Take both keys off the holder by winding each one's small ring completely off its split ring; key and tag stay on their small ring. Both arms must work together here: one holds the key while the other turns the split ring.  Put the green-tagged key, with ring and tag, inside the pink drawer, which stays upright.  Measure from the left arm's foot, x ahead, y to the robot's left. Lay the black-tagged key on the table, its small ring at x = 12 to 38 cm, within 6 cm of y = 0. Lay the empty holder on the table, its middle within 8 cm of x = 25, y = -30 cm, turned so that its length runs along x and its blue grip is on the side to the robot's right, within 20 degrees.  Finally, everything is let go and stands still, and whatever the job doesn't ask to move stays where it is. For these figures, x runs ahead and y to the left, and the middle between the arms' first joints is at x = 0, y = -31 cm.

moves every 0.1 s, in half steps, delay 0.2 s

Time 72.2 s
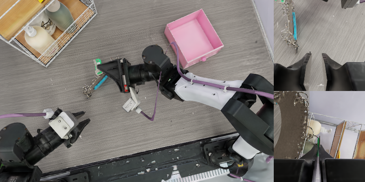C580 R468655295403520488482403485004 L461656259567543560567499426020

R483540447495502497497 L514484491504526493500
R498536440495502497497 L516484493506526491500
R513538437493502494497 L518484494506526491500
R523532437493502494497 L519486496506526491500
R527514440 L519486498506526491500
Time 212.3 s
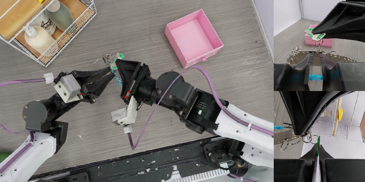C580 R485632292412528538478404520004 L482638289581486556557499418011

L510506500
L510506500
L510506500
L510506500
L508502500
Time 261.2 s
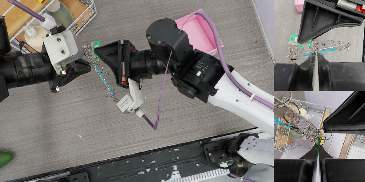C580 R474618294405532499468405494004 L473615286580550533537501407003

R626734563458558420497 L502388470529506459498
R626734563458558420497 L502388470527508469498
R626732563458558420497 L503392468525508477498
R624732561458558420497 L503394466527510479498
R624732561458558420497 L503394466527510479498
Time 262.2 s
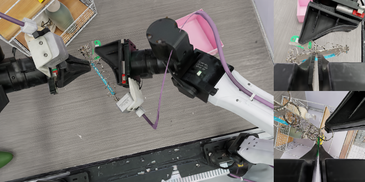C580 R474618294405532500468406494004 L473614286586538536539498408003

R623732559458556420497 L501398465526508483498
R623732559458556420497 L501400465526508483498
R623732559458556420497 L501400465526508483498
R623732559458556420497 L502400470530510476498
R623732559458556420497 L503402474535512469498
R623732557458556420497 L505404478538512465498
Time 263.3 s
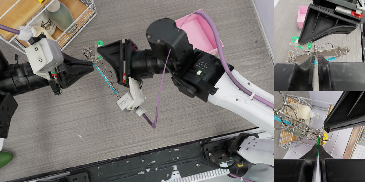C580 R476621295407536502464407497004 L474617287589525537539497408003

R611708544460548428497 L495384483551510472498
R608708539460546430497 L494386482553508470498
R607706537460546430497 L491384484558506469498
R607700537461546433497 L491378486560502470498
R605698534461544433497 L488374487562500468498
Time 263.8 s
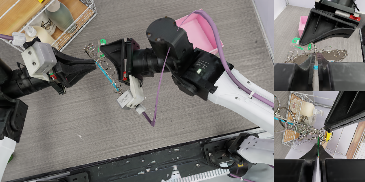C580 R477623297408538505462408498004 L474618289591510540540494409003

R577662492462524449496 L478396510556484467500
R542598458470506467497 L471422529547476463500
R517548448477496483497 L468434536538474467500
R504520454483490492497 L467436540530472474500
R500512459487490495497 L466430536527470479500
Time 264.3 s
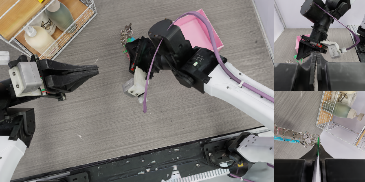C580 R491646309424562522442421520004 L477610282595491529530506405000

R500504471492492500497 L466434536525470481500
R500496482496494501497 L465442538520470482500
R502492490 L465444540520470482500
R502490498 L467450538518472483500
R500490502 L475458533515476487500
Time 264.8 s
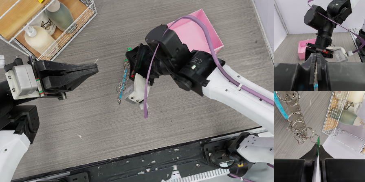C580 R491649303427566514438426524004 L477607283594484529531510405000

R497492504 L484468527511482488500
R497496504 L489476522506486491500
R497498504 L492482519504490493500
R499498506 L493488513501492496500
R499498506 L496492507
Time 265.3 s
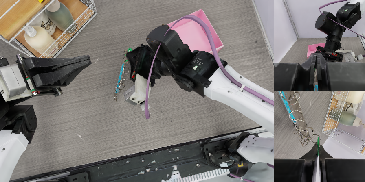C580 R492649303426566514438425524004 L474603286591478536539514409000

R501498506 L499496504
R501498506
R501498506
R501498506
R501498506 L501502496
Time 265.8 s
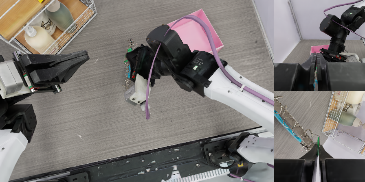C580 R491649302426566513438425524004 L473602288589476539543513411000

R501498506 L501500496
R501500504 L501498494
R499500504 L501498494
R499500504 L501498494
L501498494
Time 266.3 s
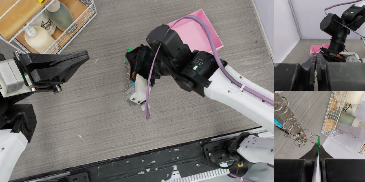C580 R491648302426566513438425523004 L473602288589476540543512411000

L501498494
L501498494
L501498496
hold
hold
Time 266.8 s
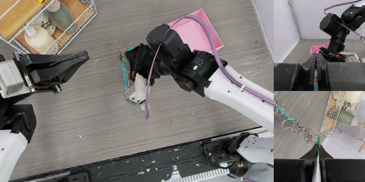C580 R491648303425565515438424523004 L473602288589476539543513411000

hold
hold
hold
hold
hold
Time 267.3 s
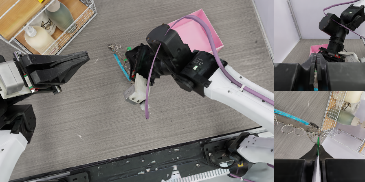C580 R491648303425565515438424523004 L473602287589476539543513410000

hold
hold
hold
hold
hold
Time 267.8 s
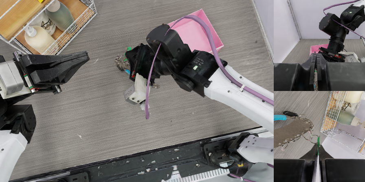C580 R491648303425565515438424523004 L473602287589476539543513410000

hold
hold
hold
hold
hold
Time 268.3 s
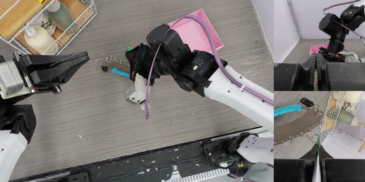C580 R491648303425565515438424523004 L473602287589476539543514411000

hold
hold
hold
hold
hold
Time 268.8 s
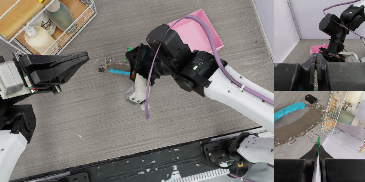C580 R491648303426565514438425523004 L473602287589476539543514411000

hold
hold
hold
hold
hold
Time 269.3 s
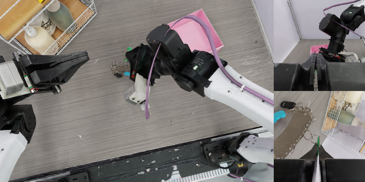C580 R491648303426565514438425523004 L473602287589476539543514411000

hold
hold
hold
hold
hold
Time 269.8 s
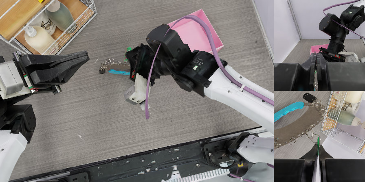C580 R491648303426565514438425523004 L473602287589476539543514411000

hold
hold
hold
hold
hold
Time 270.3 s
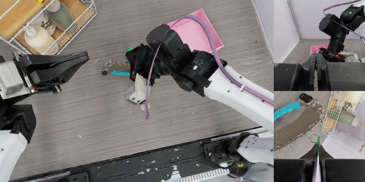C580 R491648303426565514438425523004 L473602287589476539543514411000

hold
hold
hold
hold
hold
